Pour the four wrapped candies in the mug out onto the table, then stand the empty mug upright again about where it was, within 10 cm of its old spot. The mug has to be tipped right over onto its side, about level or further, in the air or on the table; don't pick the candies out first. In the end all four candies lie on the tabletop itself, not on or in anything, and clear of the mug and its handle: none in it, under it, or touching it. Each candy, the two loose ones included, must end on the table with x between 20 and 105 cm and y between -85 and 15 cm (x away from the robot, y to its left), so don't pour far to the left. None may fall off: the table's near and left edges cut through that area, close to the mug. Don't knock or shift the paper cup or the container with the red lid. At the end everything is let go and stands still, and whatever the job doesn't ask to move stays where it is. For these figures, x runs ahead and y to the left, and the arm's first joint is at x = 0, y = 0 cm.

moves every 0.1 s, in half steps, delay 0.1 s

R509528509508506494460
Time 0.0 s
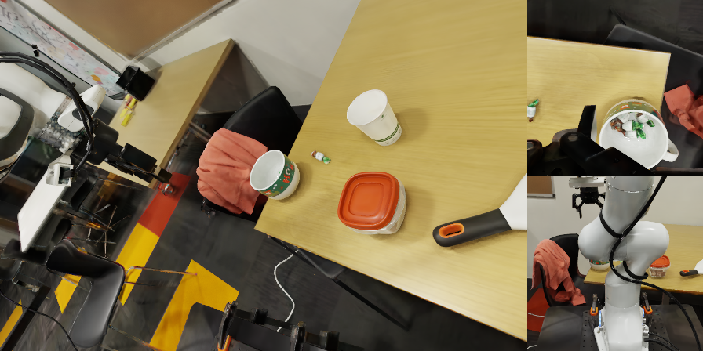C536 R372565349502600493413506549088e352464240

R517556516515510486460
R523572520518514482460
R528584522522518476464
R532588525524520475473
R531574523522518476482
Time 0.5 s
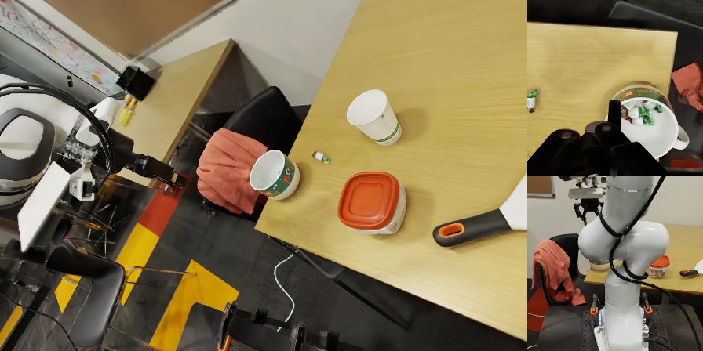C536 R374575352509600501417507555054e351464241

R533576522524518475491
R535578527527520474500
R528562522523516478500
R528566522525518479500
R531568527529520477500
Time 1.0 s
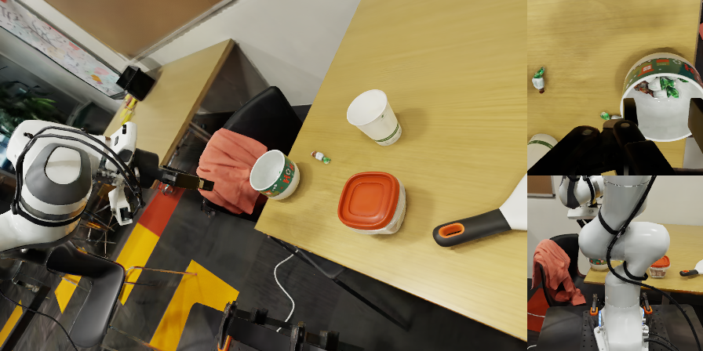C536 R379589356525596514425511565040e351464248

R534572530534524473500
R529574528533524475500
R519558526526518485500e545510571
R520554533530520483500e559512572
R522546541532520483500
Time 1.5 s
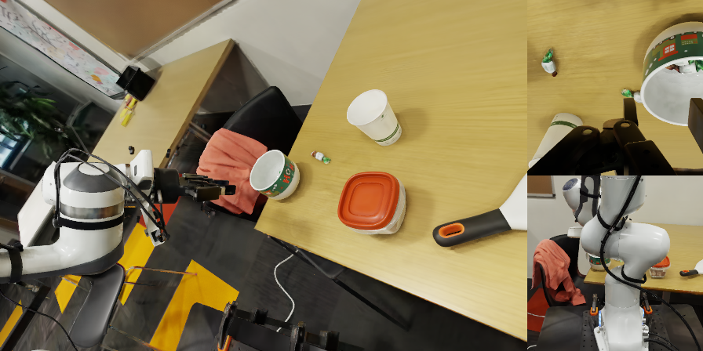C536 R385601357544587524435512575040e355465259

R521536539526518485500
R519532540524516486500
R519526540524516486500
R517522536524514484500
R511518532518512487500
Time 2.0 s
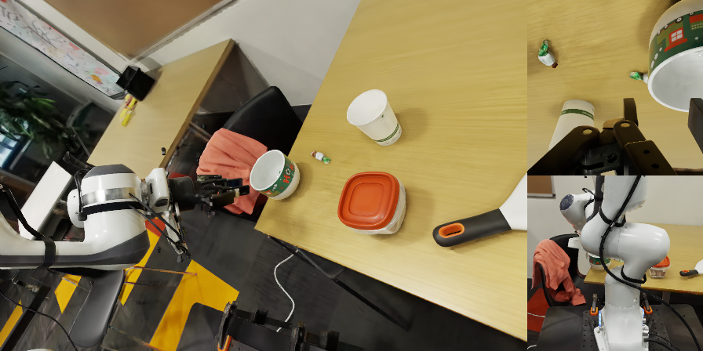C536 R390607360555577531444507583040e363467268

R508514530516510488500
R508512530516510488500
R509510529518508487500
R509512527518508487500
R508512525517508490500
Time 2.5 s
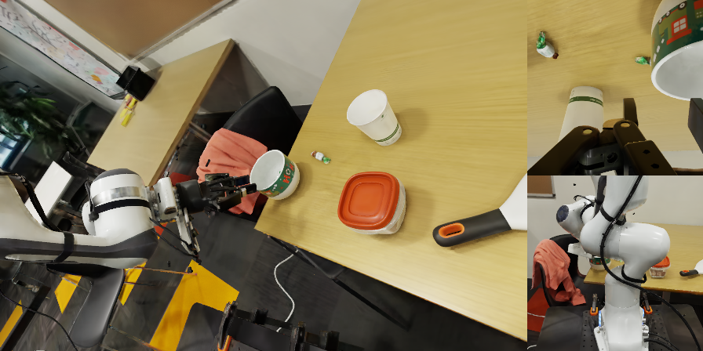C536 R392610362564569533450504587040e367470274

R504508522513506494500
R501504520509502496500
R499500521505500497500
R500496518
R497496517
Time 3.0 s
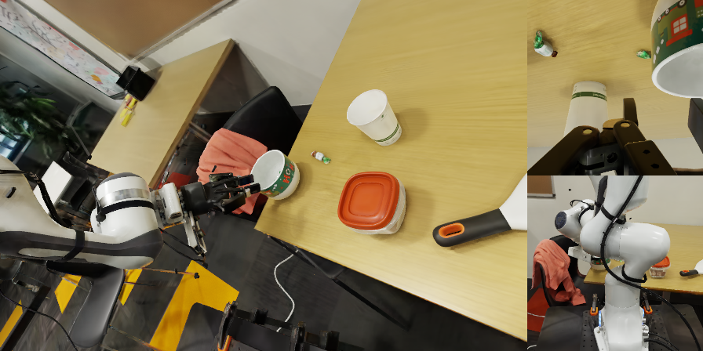C536 R393612363567566534453502588040e369472278

R499496516
R497498512
R497500508
R500500504
hold
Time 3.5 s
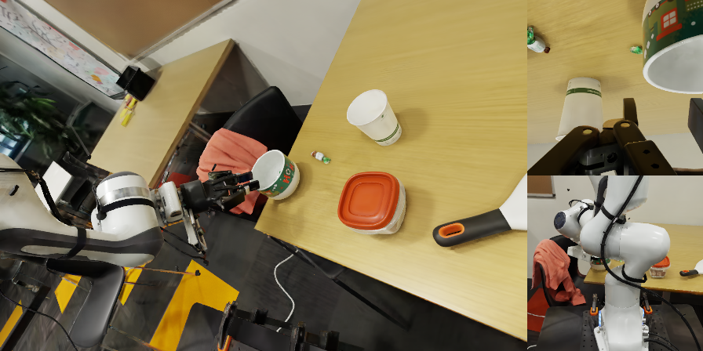C536 R393611365568564536453501588040e370472278

hold
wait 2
R518524505
R536548509
R537552509
R540564510
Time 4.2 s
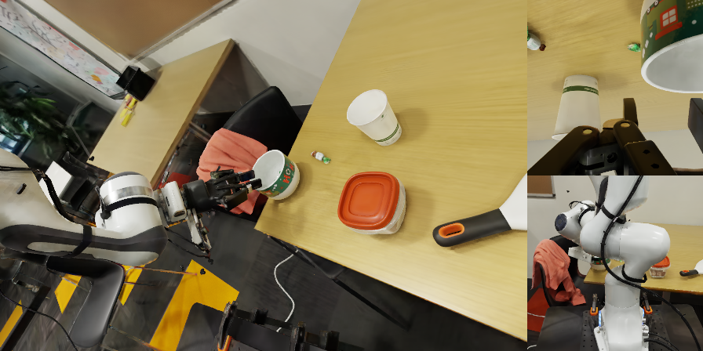C536 R395613366568563537452500588040e371473280

R539566512
R536560514
R531556514
R525546510
R521538507
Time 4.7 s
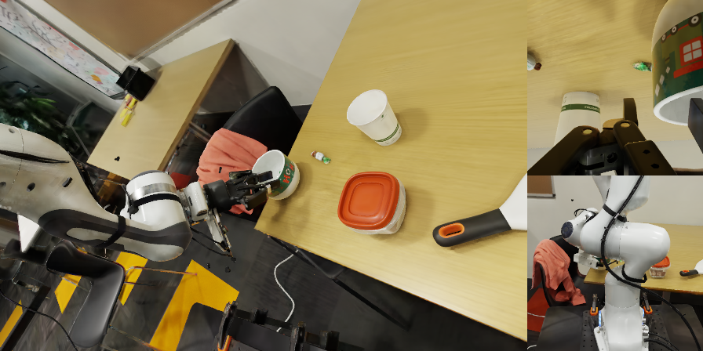C536 R400623369568563537452500588040e379480288

R515524504499502503460
R512514501499502503460
R511508499499502503463
R510504497500502500472e518504496
R509500496500502500481e517502494
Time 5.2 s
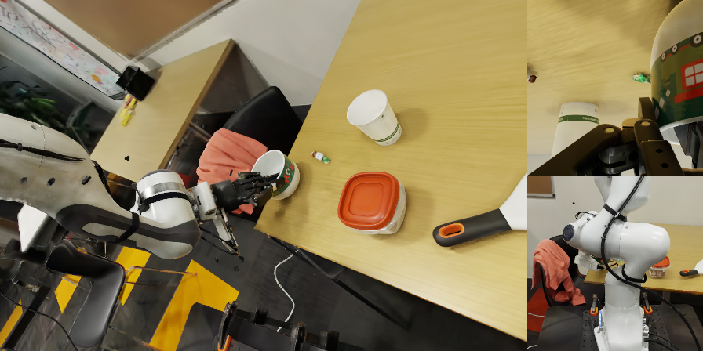C536 R402626370568564536453500588015e382483291

R505498496499500503490
R502478495498500501491
R499458494498500501491
R499422494
R500388491
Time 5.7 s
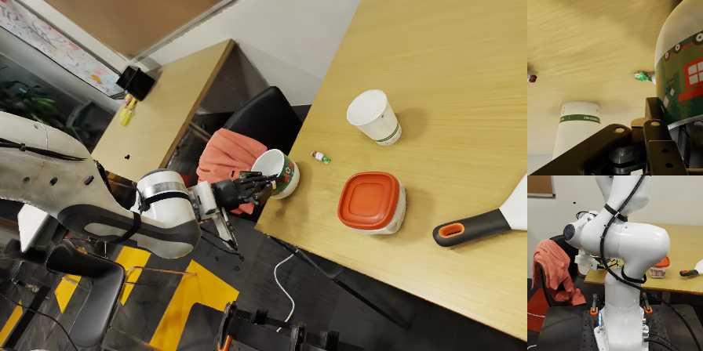C536 R402626370568564536454499589010e383482290

R504394489
R505412487
R504440480
R502464477
R501474479
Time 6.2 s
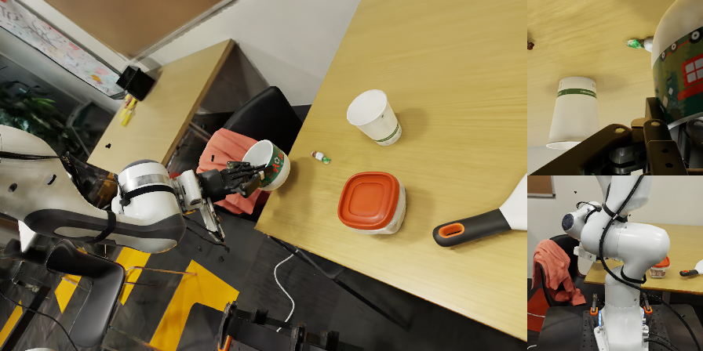C536 R402615371568564537453498589009e378476283

R501474484
R504472489
R505472496
R504478498
R502488499
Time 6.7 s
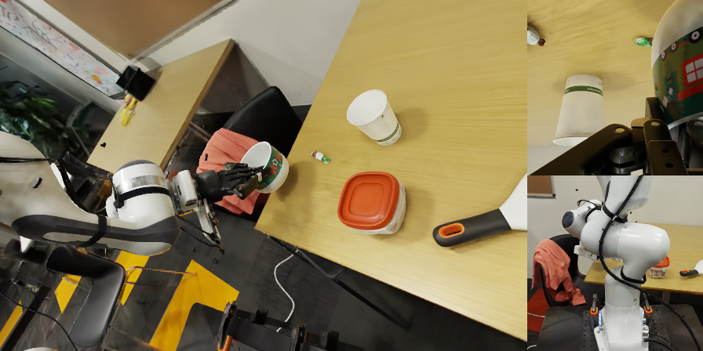C536 R402613369568565535453500588009e376475281

hold
R499504503
R499508503
R500508504
R500508504
R500508504
R500508504
R500508504
R500506504
